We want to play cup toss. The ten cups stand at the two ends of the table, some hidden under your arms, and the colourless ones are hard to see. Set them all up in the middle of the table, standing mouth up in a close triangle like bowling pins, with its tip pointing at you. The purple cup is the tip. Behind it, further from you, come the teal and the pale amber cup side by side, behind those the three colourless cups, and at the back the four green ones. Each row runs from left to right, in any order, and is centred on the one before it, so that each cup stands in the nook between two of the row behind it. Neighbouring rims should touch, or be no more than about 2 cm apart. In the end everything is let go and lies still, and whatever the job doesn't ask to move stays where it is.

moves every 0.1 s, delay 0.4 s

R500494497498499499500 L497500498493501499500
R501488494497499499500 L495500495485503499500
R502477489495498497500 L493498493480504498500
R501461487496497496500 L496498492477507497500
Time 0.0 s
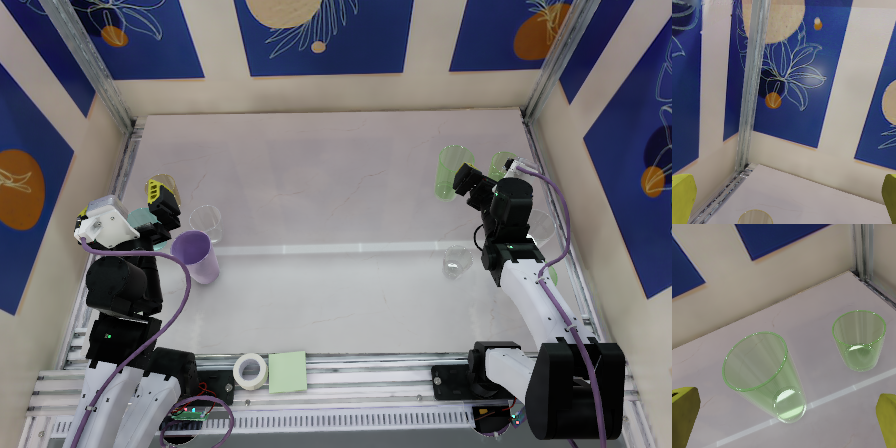C560 R575690385515532594591532474093 L405652350468483593594482529093

R503449481495496495500 L501508494474509497500
R503449476492495494500 L503515495473510496500
R502466478491495495500 L507516497478510496500
R501473474489494495500 L507513495480510496500
R501477469487494494500 L507509493480510497500
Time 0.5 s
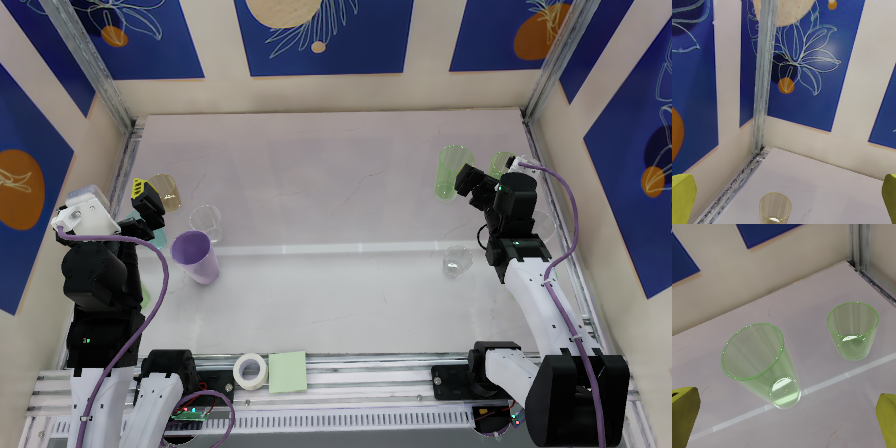C560 R575687383515538591592529473093 L400648348466498594593487533093

R501474471489495494500 L505503493483508498500
R501468467490494494500 L506501493483509498500
R502468463489494494500 L506504492482510498500
R502474466489494495500 L504502491484508498500
R501475463489494495500 L505503491484509498500
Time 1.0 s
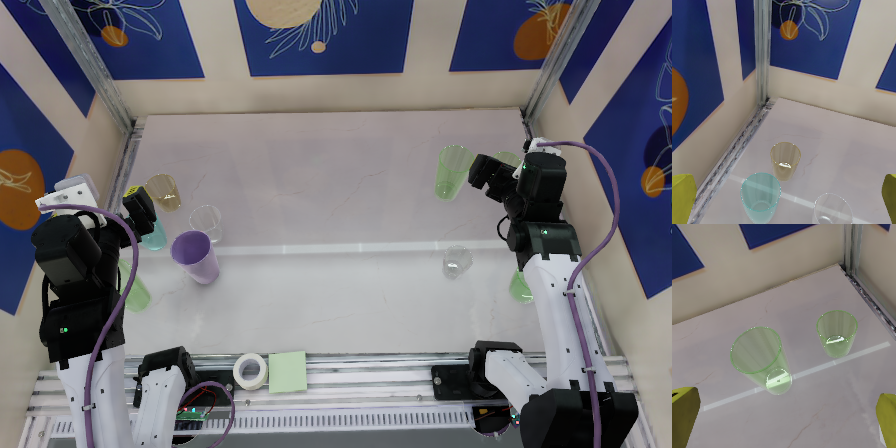C560 R577674377514546588594523473093 L398652347471524593594491532093

R500479460487493495500 L506503490482509498500
R500483463488494495500 L505501491485508499500
R500484462488493495500 L504502491484508499500
R500489462487493495500 L504504489484508498500
R501489463487493496500 L503501488485507498500
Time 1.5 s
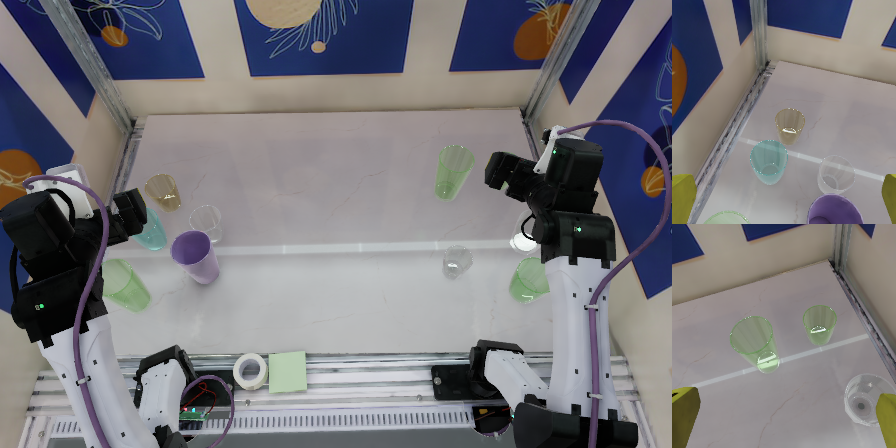C560 R579661367514553584596515475093 L396652345476544587595494529093

R497493473490494497500 L506501491489506498500
R495496476491493498500 L508502491490506498500
R495498478492494498500 L507501491492505499500
R497494478494494498500 L505498492493505499500
R497493481495495498500 L504497492494504499500
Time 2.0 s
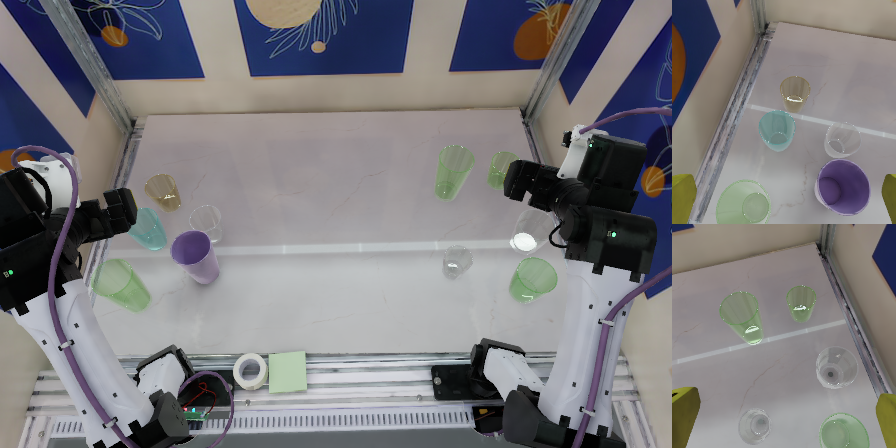C560 R582652353515562577597506476093 L393652343481562576597499525093

R496494483496495499500 L504497493495503499500
R495495486496495499500 L505498494496503499500
R496495486497495499500 L504499495496503499500
R496494487497495499500 L503498495496503499500
R496494487498496499500 L503497495496502499500
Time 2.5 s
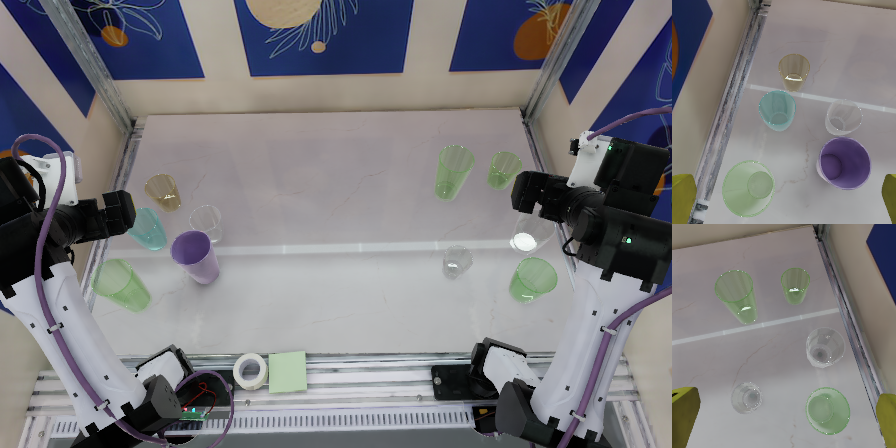C560 R583650346515567573598502479093 L394653341484570569598500522093

R494495491498496499500 L503496495
R494497493499496499500 L504497495
R495497495500497500500 L503497496
R496497496 L503497496
R496496497 L502497497
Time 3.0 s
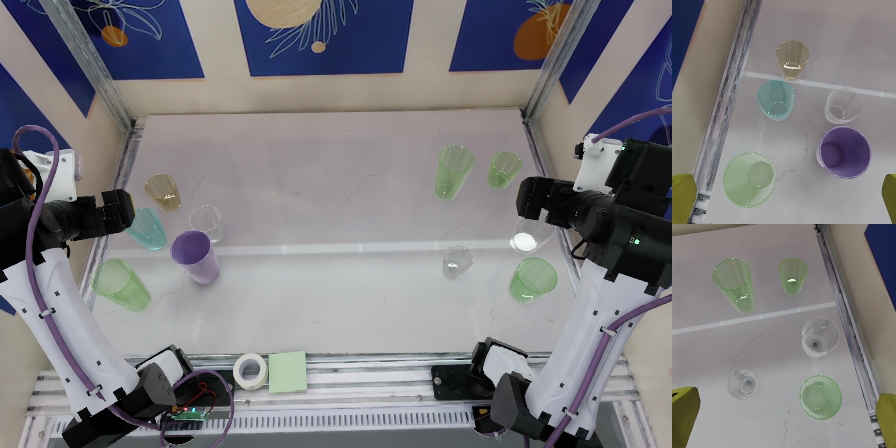C560 R583649342514570570598500480093 L393654341487575565598500520093

R496496497 L501499498
R496496497 L501499499
R497497498
R498499499
hold
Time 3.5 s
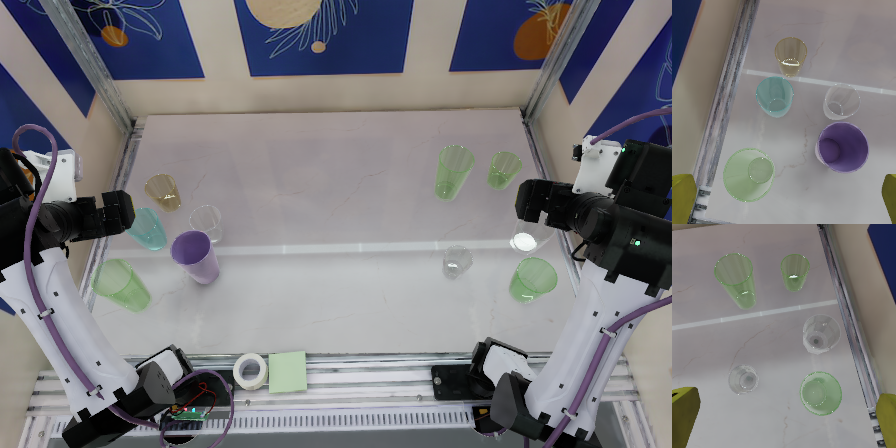C560 R583649341513570570598499482093 L394653340487576564598500520093

hold
hold
R496507501499499500460
R493515502498498500460
R488530504495498500460
R487540506493498499477
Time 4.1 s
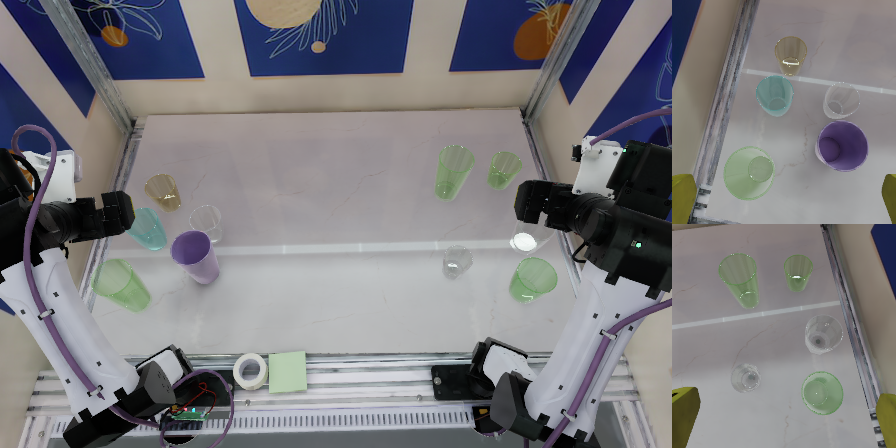C560 R582648341512570570599499483093 L394653340487576564598500520093

R493530506496501498486
R497527509497503497500
R496529511496503497500
R491537511494500498500
R490540511493500498500
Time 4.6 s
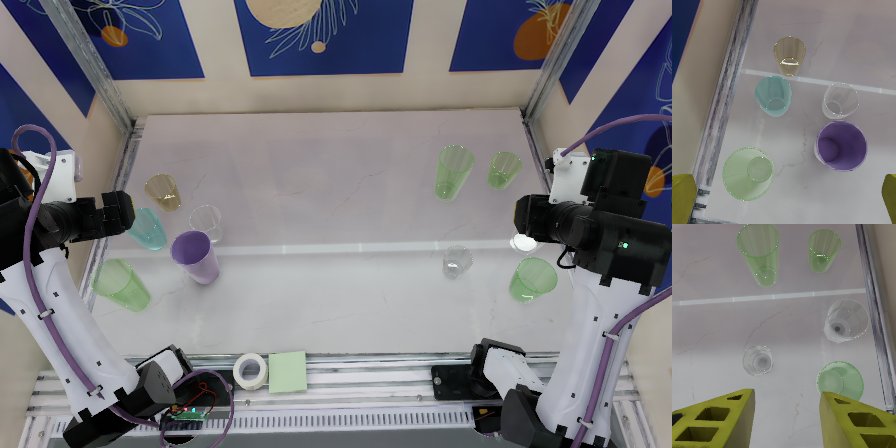C560 R575658341504577564600500493033 L394653340488576564598500519093

R490540511493500497500
R489539511493499497500
R489539511492499497500
R488542512491498497500
R487544512490498497500
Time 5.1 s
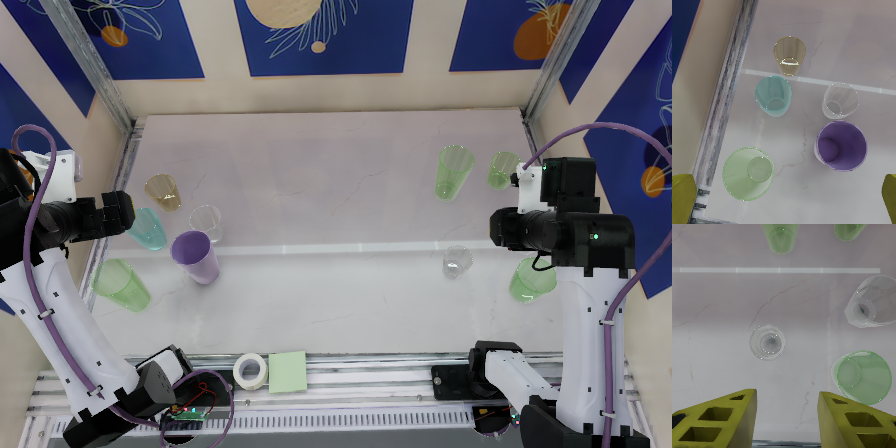C560 R569672342500584554600499501031 L394653340488576564598500519093

R487546512490498498500
R487546512491498498500
R487544511492498498500
R490532509496499498500
R493528509497501498500
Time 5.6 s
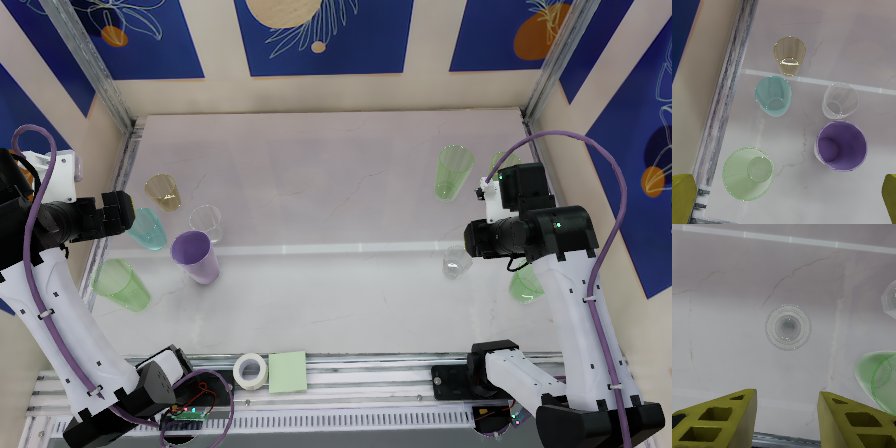C560 R561687343496591542599499512031 L394653340488576564598500519093

R496526509498502498500
R497528507497502498500
R498527506497501498500
R498523505
R498520504
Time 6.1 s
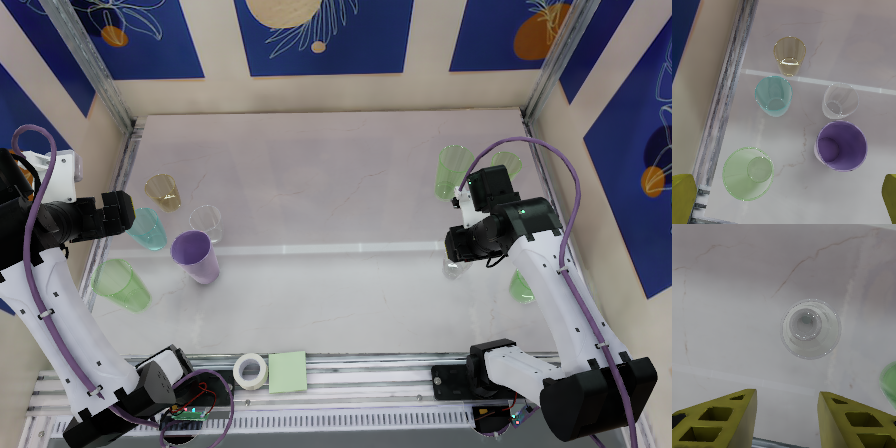C560 R557699346495595532598499518031 L394653340488576564598500519093

R499519503498501498500
R499519502498501498500
R499519502497501498500
R499519501497501498500
R500516500498501498500
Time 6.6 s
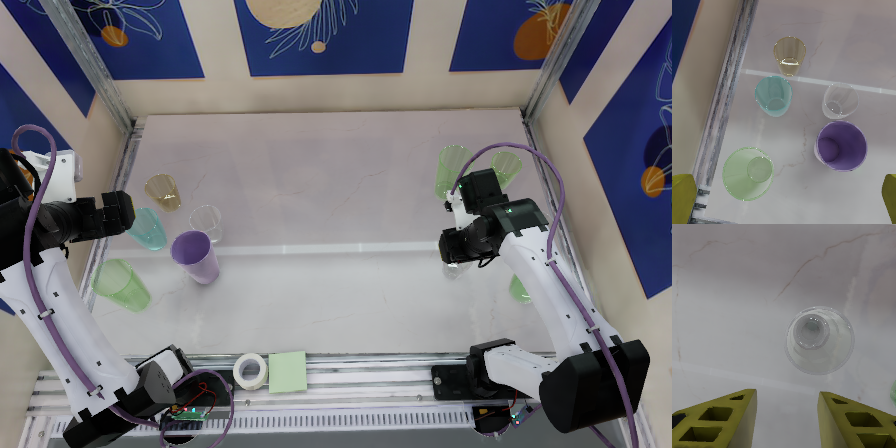C560 R555706348495595530598499519031 L394653340488576564598500519093

R501514499
R501512498
R501511498
R501511498498502498500
R501511497498502498500
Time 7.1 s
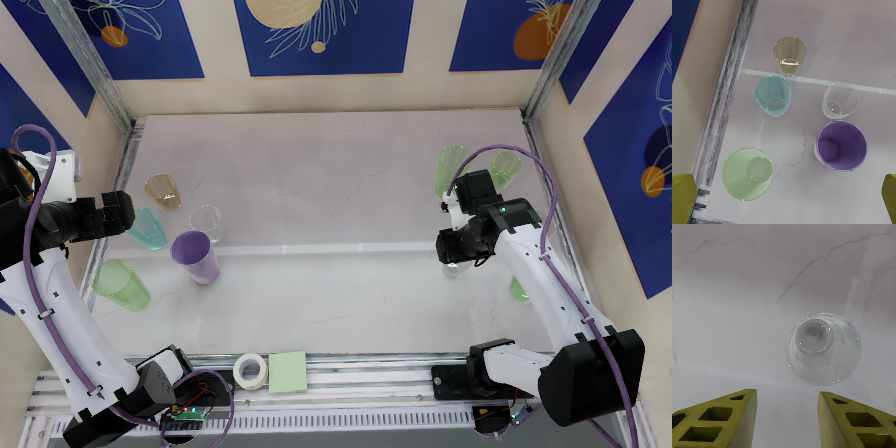C560 R554709349495596529598499520031 L394653340488576564598500519093

R502509498498502499500
R502505499
R502502501
R502501501
R502501500
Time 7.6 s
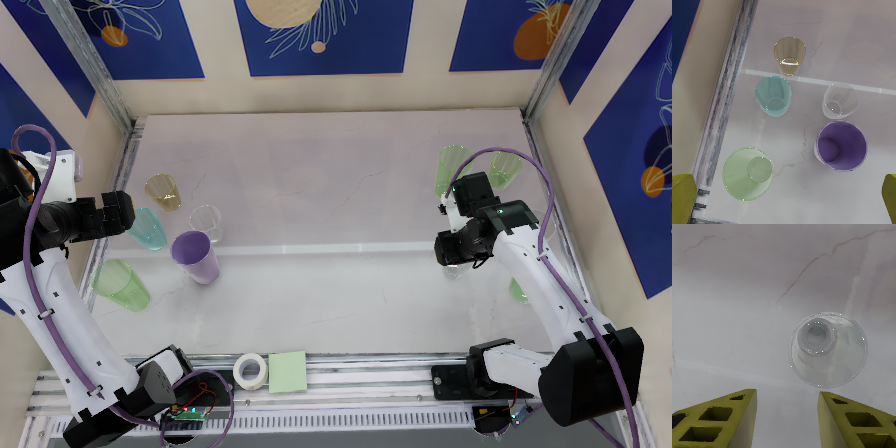C560 R554710349495596528598499520031 L394653340488576564598500519093

R502501500
R502500499
hold
hold
R502508502
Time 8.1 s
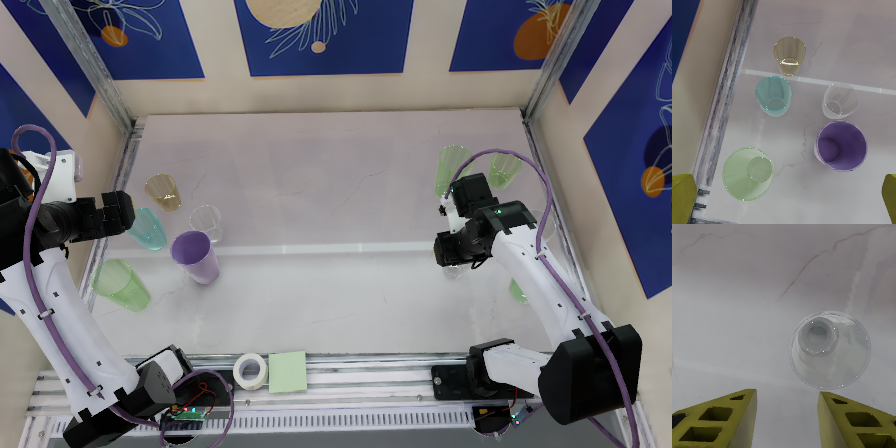C560 R554711349495596527598500519031 L394653340488576564598500519093

R502517504
R501524507
R500524510
R499514511
R499511511503499500500
R499510510503499500500
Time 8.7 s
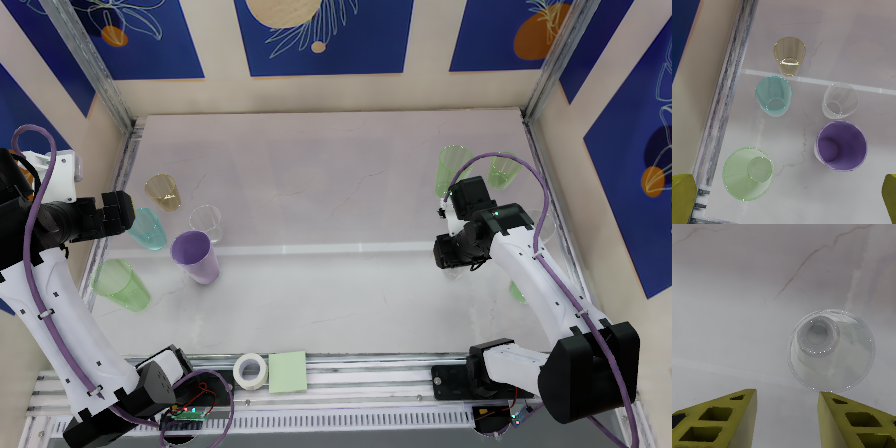C560 R554714348496596526598499518031 L394653340488576564598500519093

R499510507
R500509506
R499507506
R499508506
R500507505
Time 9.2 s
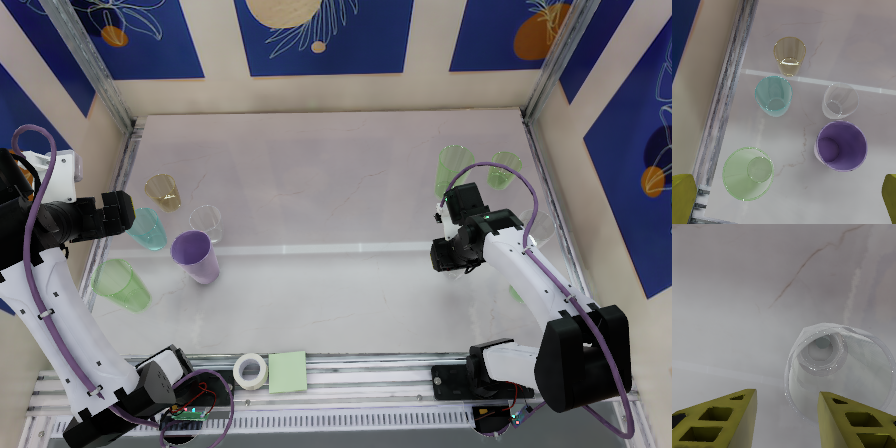C560 R554722350497597525598499518031 L394653340488576564598500519093

R500506505
R500506505
R500506504
R500504503
R500502503
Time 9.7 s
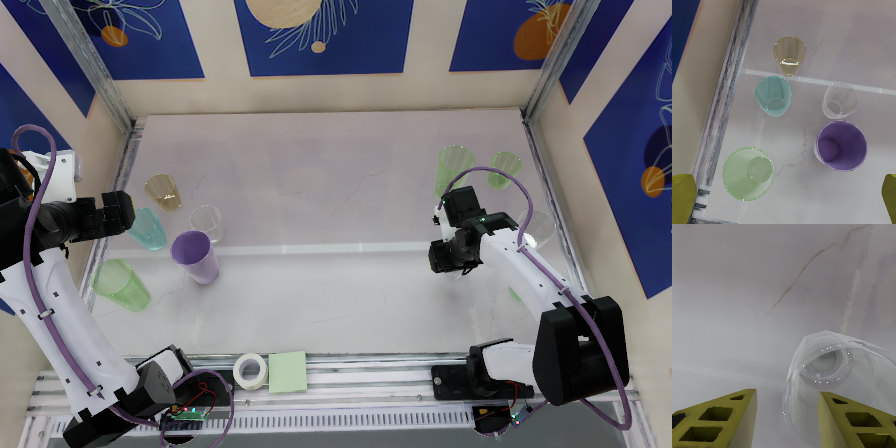C560 R554726351497597526598499518031 L394653340488576564598500519093

R501500502
R501501501
hold
hold
hold
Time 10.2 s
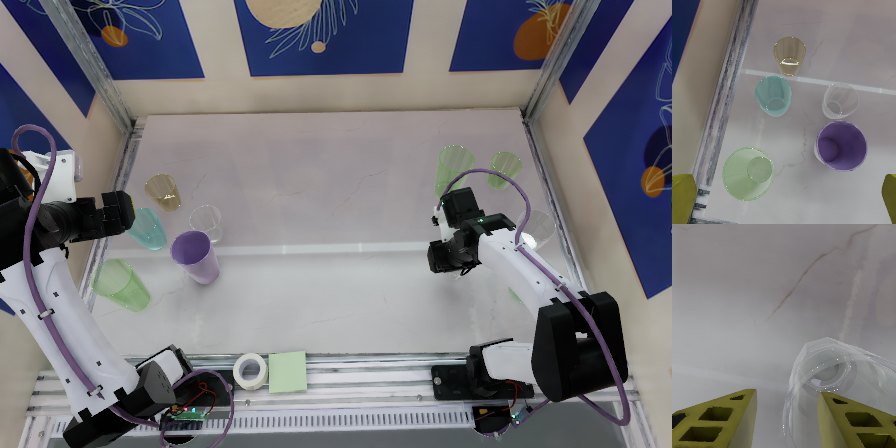C560 R554727352497596526598499518031 L394653340488576564598500519093

hold
hold
hold
R500500500500499500470 L500500500500500500460
R500500500500499500470 L500500500500500500460
R499500500500500501489 L500500500500500500460
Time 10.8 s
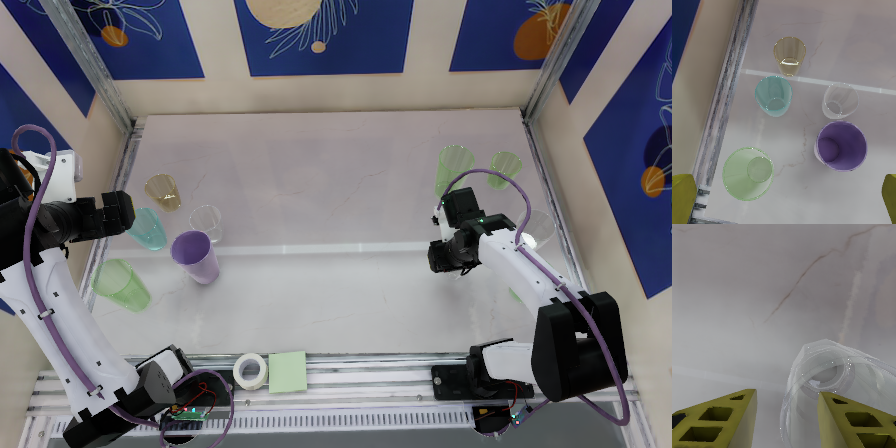C560 R554727352497596527598499518031 L394653340488576564598500519093

R499500499500500501495 L500500500500500500476
R499498500500500501495 L500499500500500500485
R499497499500500501495 L500497500
R498490500 L500504506
R497482500 L500512512499501500500
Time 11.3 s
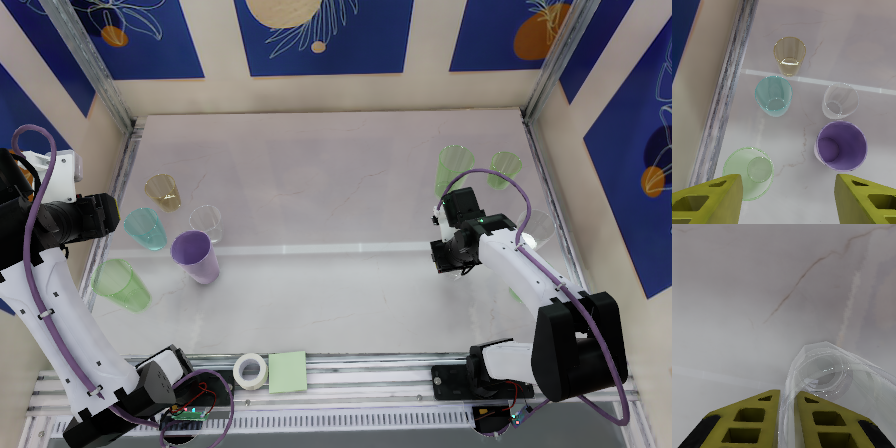C560 R554727353497596527598498519007 L394653340488576564598500519040

R487474505 L499522521498501500500
R477466510500499501495 L498528528497501501500
R466469515 L496528532497500501500
R460478514499500500495 L494527534497499502500
R461485512498501499495 L493526534497498502500
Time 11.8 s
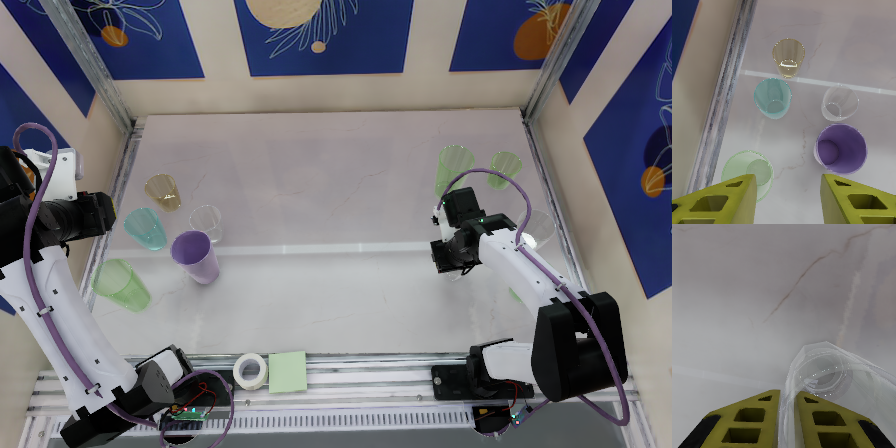C560 R554727352497596527598498519006 L394654342489576564598499518031

R461487513499502499495 L493527534496499502500
R461486516500502500495 L494527533496499502500
R460486517 L494528533495500502500
R472488512501503500495 L496521523496499502500
R472489511501502499495 L496521523496500502500
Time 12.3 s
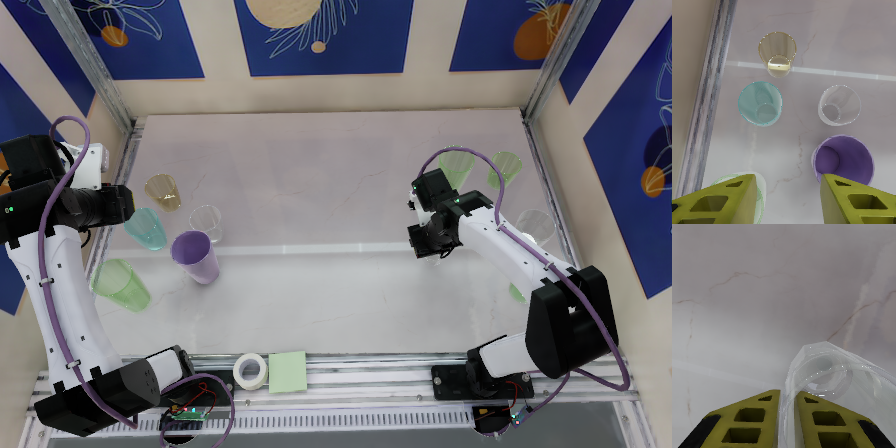C560 R540720359494596526597499525006 L395665353492580560599499514031

R469489512 L497524524496500502500
R460488518501500499495 L498530529494501502500
R469489513 L498526522494501502500
R471489511 L498526522494501502500
R469489511500501499495 L498525523495501502500
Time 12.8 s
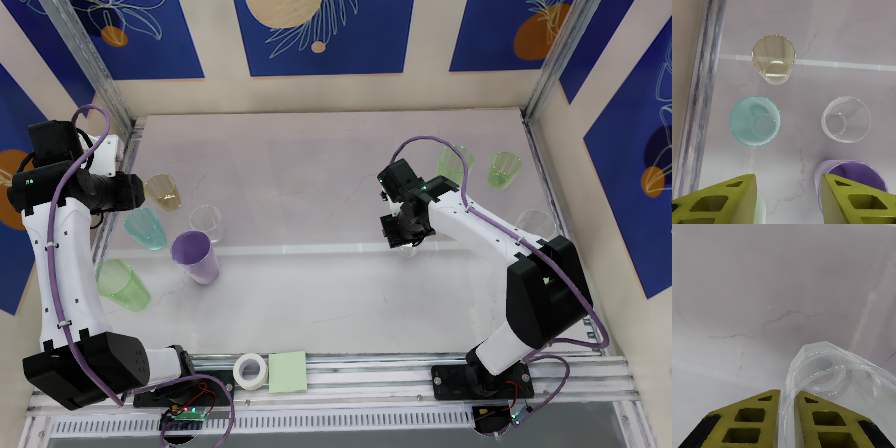C560 R528719363494596526596499527006 L394672363493582556599500512031

R460488515500500500495 L499529528494502502500
R469490510 L499523522495501502500
R471491508500501499495 L499521523495501503500
R469491508499501498495 L498518525497501503500
R461490512500500498495 L499521531496502503500
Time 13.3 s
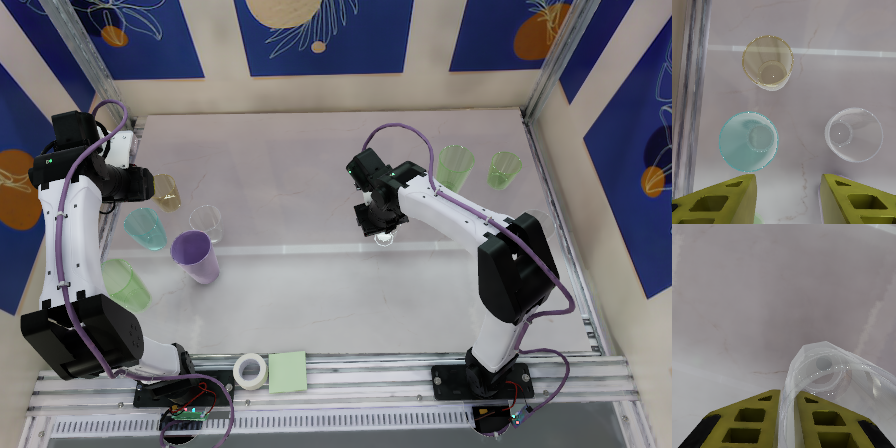C560 R515718370493596526595499530006 L394681372495586551600501509031

R470492507 L499517523497501503500
R473494506499501498495 L499519524497501503500
R473495506498501498495 L499519524497502503500
R468496510 L499521528497502503500
R474498504 L499520522496502503500
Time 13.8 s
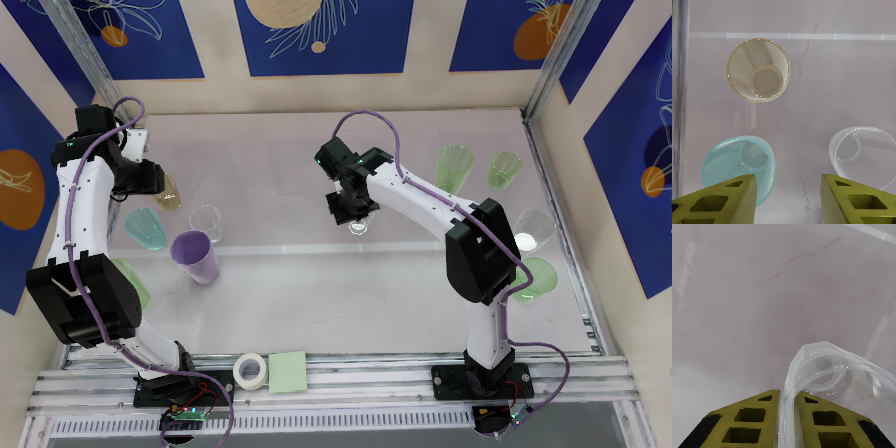C560 R500716377491596527594500534006 L393691382497589545600501506031

R484501498499501497495 L500518516497501503500
R492503496499502497495 L500515513498501503500
R494503497499502497495 L500514513499501503500
R493503499 L500515512498501502500
R492501499 L500513510498501502500
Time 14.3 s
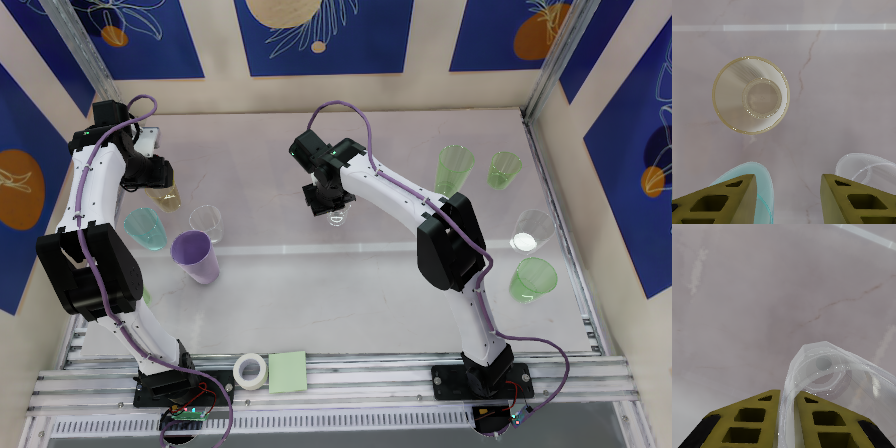C560 R487717383489596527593500536006 L393701391498592540600501504031

R493500498 L500511509498501503500
R493499497 L501510508498501503500
R493499498 L501510508498501503500
R492499499 L501511507498501502500
R492498499 L500510506498501502500
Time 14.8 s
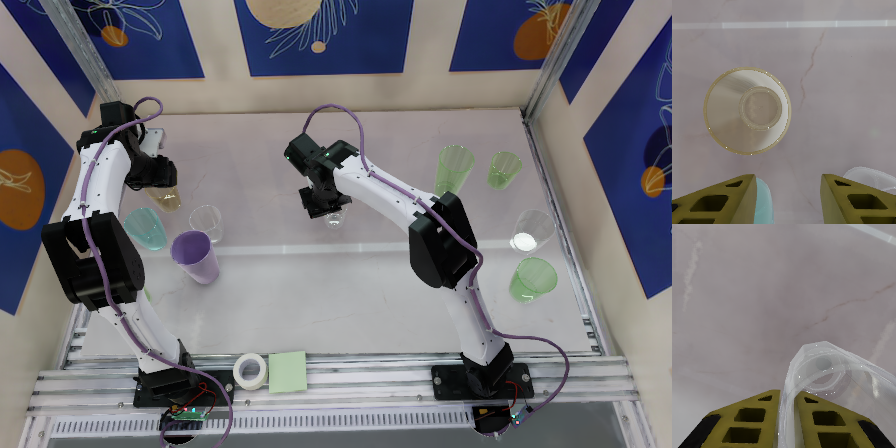C560 R485720383491596525593499536006 L393705395498592539600501503031

R493497499 L501507504498501502500
R494495498 L501505503499501502500
R495495498 L501504502
R495495498 L501504502
R495494498 L502504501498501502500
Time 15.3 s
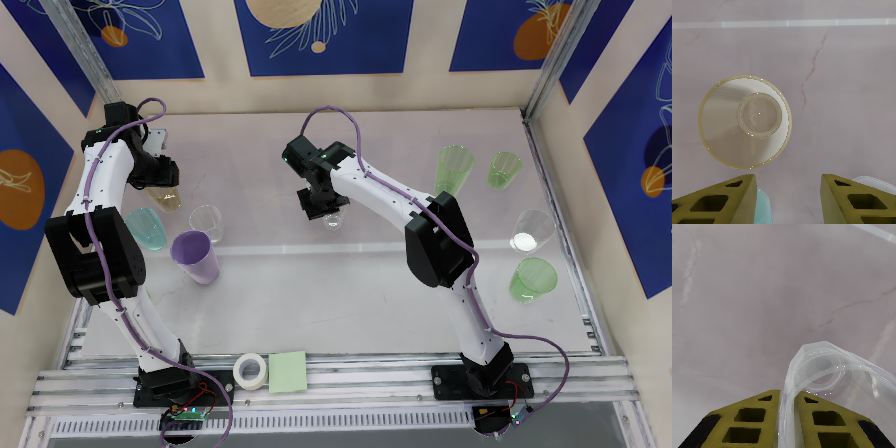C560 R484722383492597524593499536006 L393708397498592538600501503031

R496495498 L502504500498501502500
R499498498 L501504500
R502501498 L500502499
R503502499 L499501499
R502501499
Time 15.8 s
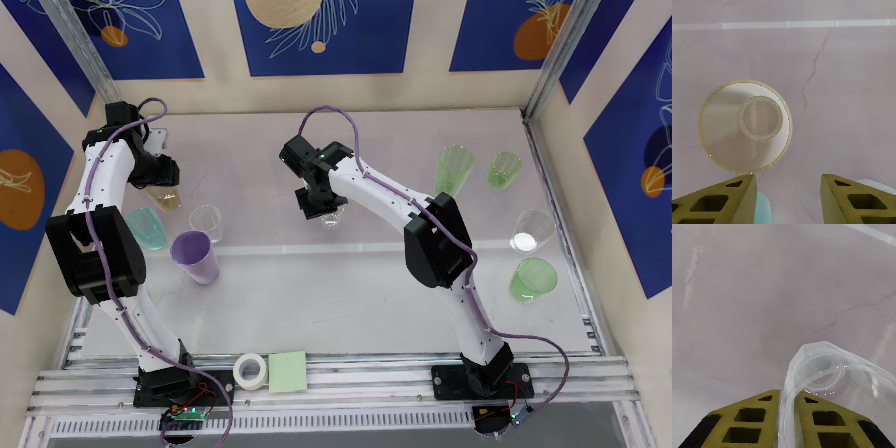C560 R483721383491596526593499536006 L393708397497592539600502503031

hold
hold
hold
R500502501 L499508503500500500508
R500505502500499499495 L498516507500500500508
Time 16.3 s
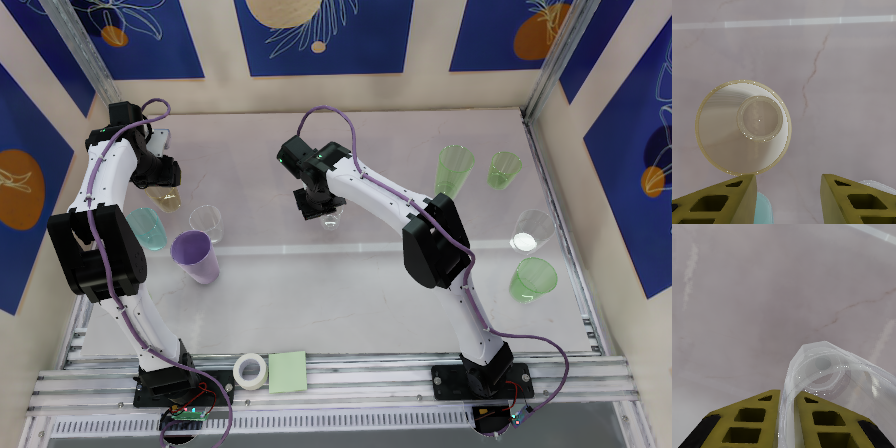C560 R483721382493596526594498534006 L393709398496593538600503502031

R500508502500499498495 L498525511500500500505
R500511502499499497495 L498528512
R500509502 L499523508
R500507501 L500521506
R500505501500499498495 L500520505
R500504501 L501519504
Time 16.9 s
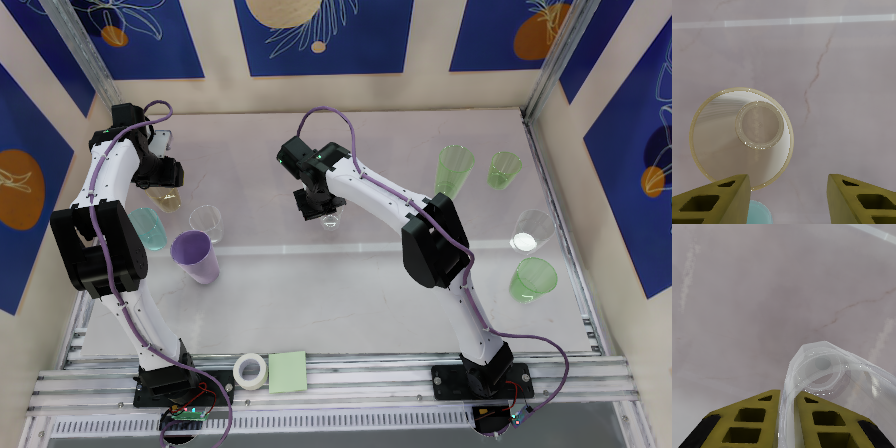C560 R483722382494597525594497534006 L392713400496593537600503502037

R500505500 L501520502
R500505499 L501518500
R500505499 L501517500
R500506499 L501515500
R500507499 L501516500
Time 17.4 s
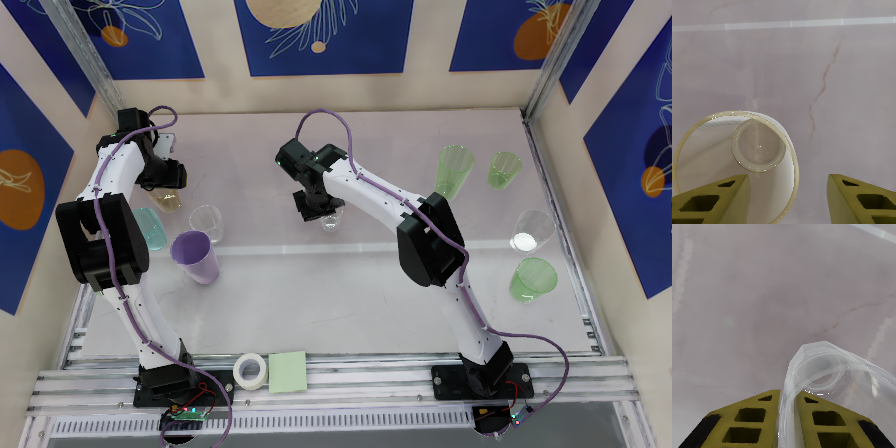C560 R483724383495597525594496534006 L392718403496592538600504502037

R501509498 L501517500
R501509498 L501516499
R500509498 L502514498
R500509498 L502512497
R501509498 L502510496
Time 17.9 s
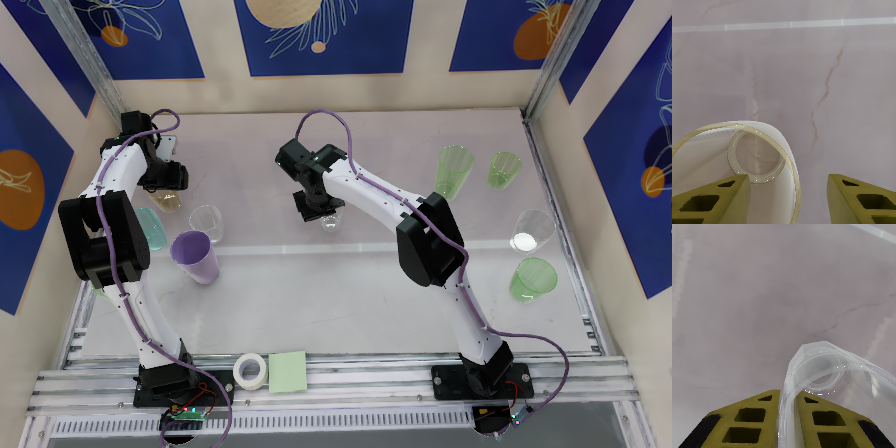C560 R483724383496597525594495534006 L392722404496592539600504502037

R501509498 L502510496
R500509498 L502510495
R500508499 L502510495
R498505500 L501508496
R498503501 L500504499
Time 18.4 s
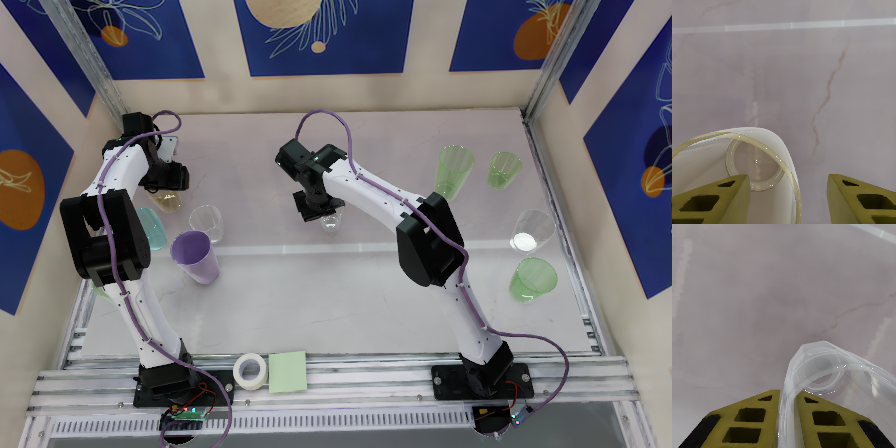C560 R483725383496597525594495534006 L391723405496592539600504502037

R498501501
hold
hold
hold
hold
